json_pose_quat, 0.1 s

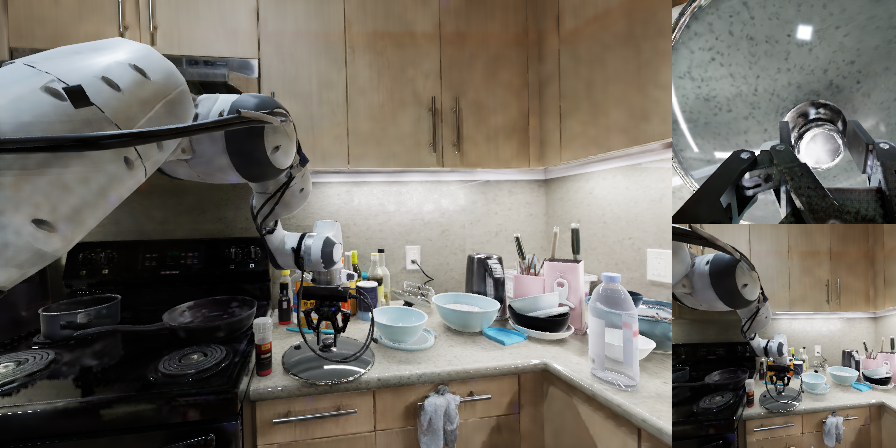R 705 27 49, -2 2 -100, -18 98 2, 45. Camera 2 -290 396, 93 37 -1, 37 -93 -3
{"arm": {"position": [0.705, 0.027, 0.049], "rotation": [0.008, 0.092, -0.996, -0.010], "gripper": 0.045}}

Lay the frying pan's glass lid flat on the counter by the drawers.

{"arm": {"position": [0.704, 0.023, 0.052], "rotation": [0.003, 0.090, -0.996, 0.000], "gripper": 0.005}}
